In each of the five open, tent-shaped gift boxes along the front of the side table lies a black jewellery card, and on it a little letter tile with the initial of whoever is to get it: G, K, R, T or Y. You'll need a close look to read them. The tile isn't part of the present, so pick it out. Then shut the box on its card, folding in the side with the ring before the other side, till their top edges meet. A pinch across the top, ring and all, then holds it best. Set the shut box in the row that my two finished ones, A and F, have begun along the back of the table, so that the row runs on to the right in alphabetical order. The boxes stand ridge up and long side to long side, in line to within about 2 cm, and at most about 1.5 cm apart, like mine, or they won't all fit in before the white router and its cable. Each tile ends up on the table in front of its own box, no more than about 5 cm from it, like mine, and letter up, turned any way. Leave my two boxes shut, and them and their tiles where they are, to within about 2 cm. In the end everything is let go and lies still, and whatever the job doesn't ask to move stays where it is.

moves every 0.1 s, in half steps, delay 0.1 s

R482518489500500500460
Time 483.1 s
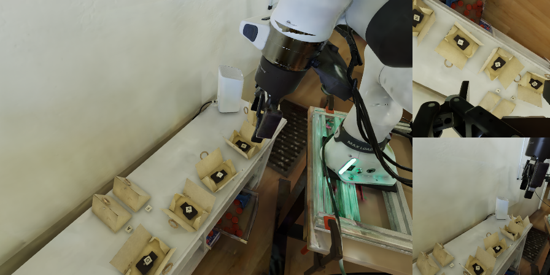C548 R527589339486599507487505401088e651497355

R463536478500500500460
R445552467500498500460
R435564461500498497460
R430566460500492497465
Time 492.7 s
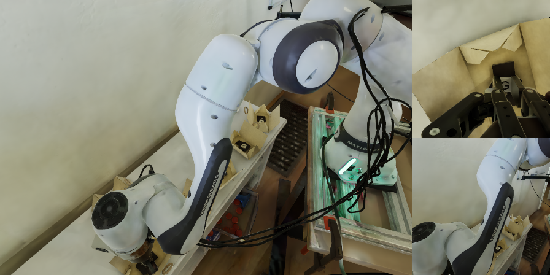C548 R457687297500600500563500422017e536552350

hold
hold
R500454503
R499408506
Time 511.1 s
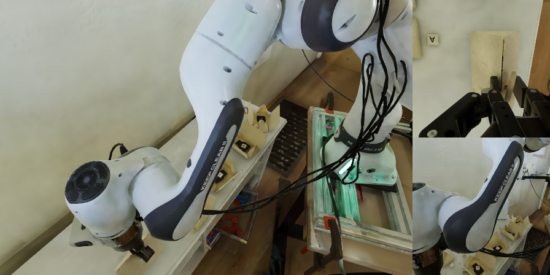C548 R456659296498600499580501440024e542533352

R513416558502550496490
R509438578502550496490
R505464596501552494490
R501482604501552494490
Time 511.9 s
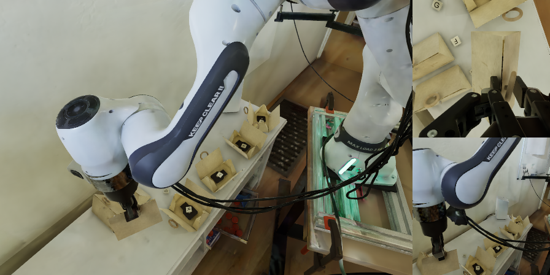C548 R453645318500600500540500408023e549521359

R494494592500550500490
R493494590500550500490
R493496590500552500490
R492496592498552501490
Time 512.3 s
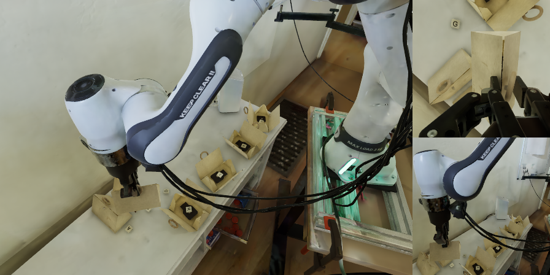C548 R451644333500600501514501401023e550519363

R492498592498552501490
R492498592497550500490
R492498589497550500490
R492500589499550498490
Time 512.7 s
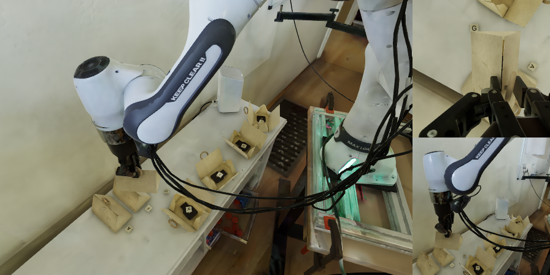C548 R449644347500600501487501401023e550518366

R490510586500552500490
R487520582500552500490
R487546565497552500490
R487568550497550500490
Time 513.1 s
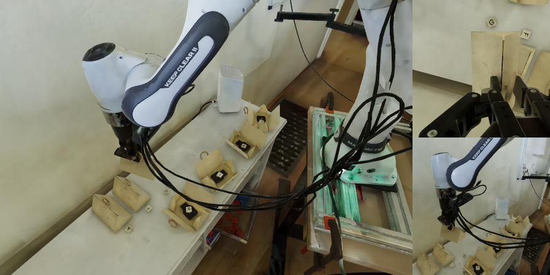C548 R448644362500600501460501408023e550519369

R489588528497540500490
R488594511497528500490
R487586500499520498490
R485562494499512498490
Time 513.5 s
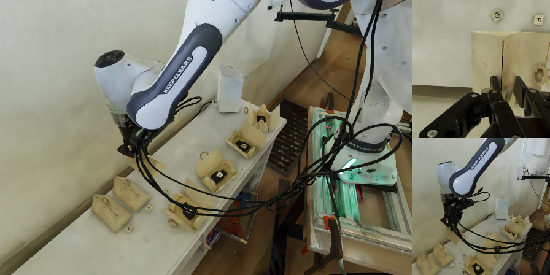C548 R448654368500600500443500418023e548522370

R484550492
R484542492
R485540494
R485538494
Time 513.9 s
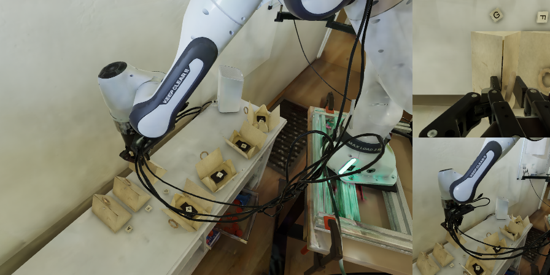C548 R448660367500600500439500421023e545526370

R488538494
R488538494
R488538494
R488538494
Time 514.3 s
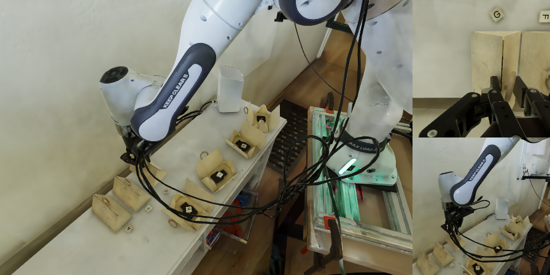C548 R448663367500600500439500421023e544528370

R488532494
R488524494
R488520494
R488516494
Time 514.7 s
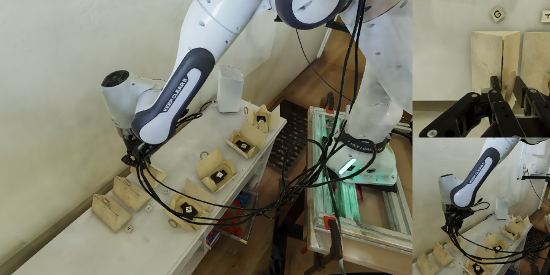C548 R448665367500600500439500421023e543530370

R489516496
R491516494
R492516496
R495512496
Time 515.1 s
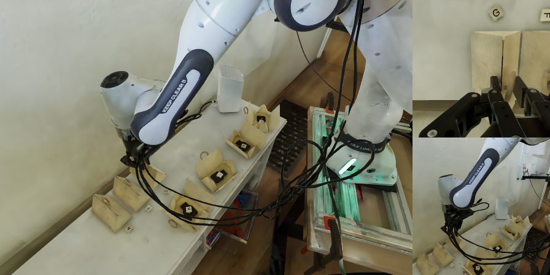C548 R447666367500600500439500421023e542530370

R496506498
hold
hold
R504496502
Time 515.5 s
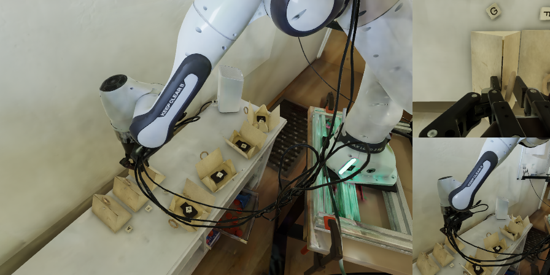C548 R446668367500600500439500421023e541532370

R506496501
R506498501
R506498501
R504496502
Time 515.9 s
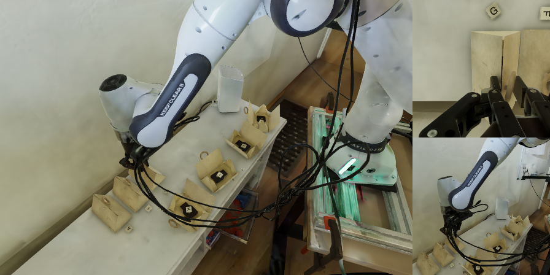C548 R446668367500600500439500421023e541532370

R503496500
R503496500
R503496500
R502506499
R500514497
R499520496
R499522496
R499526496
R496528495501502502490
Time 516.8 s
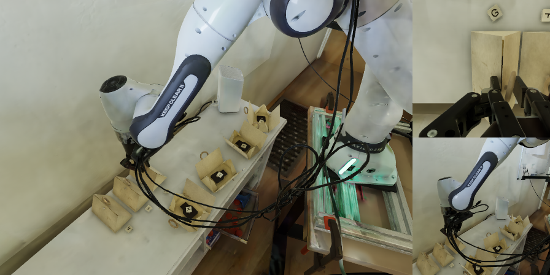C548 R447669366501600500439501421023e541533370

R493530498
R490532497
R489528498
R486524498
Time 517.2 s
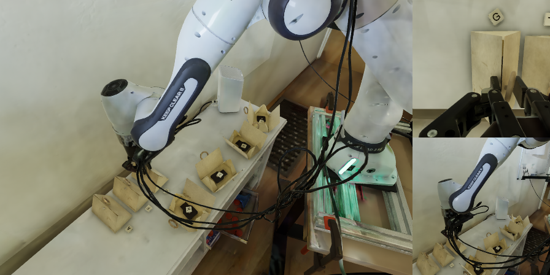C548 R448671366502600500439501421023e541534370

R484518499
R484514502
R486512501
R486512501
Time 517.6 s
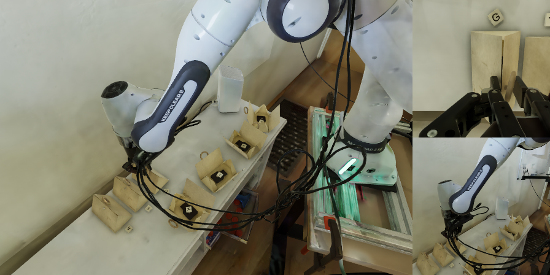C548 R448672366502600500439501421023e540535370

R488512501
R492510503
R496506501
hold
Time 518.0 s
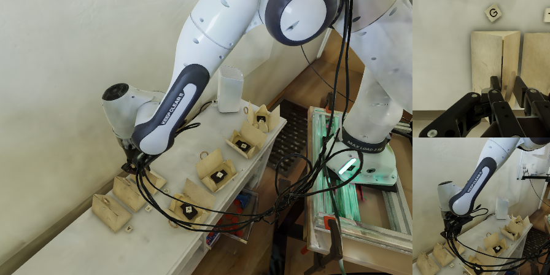C548 R446674366500600500439500421023e540536369

hold
hold
hold
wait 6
R503498500499500498531
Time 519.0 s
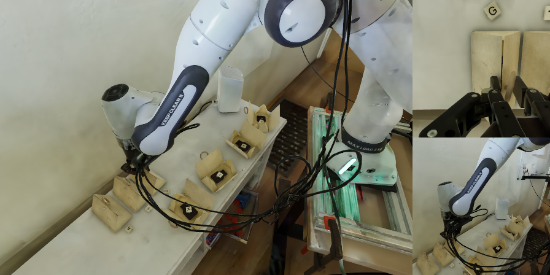C548 R446674366500600500438500421023e539537369

R503498500499500498531
R503468500499500498531
R503438500499500498523
R520416510499500498515
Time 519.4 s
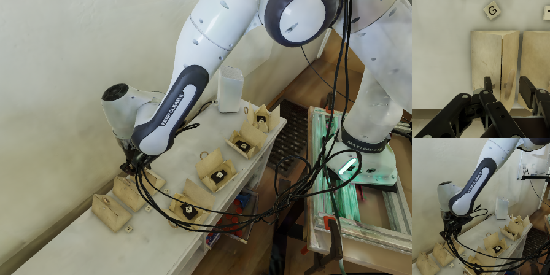C548 R445673366500600501438500421044e540536369

R542402516499500498506
R572422526
R595446533
R609470538498496497500
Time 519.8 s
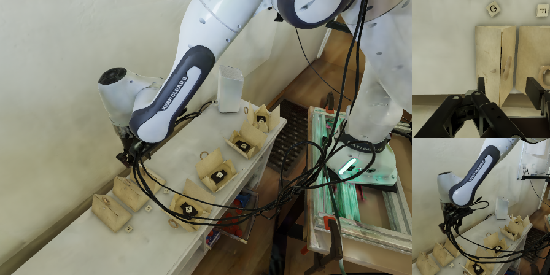C548 R447662368499600501438501422054e544528370

R610486540496492498500
R607494539497490500500
R605494539496490501500
R603492537497490502500
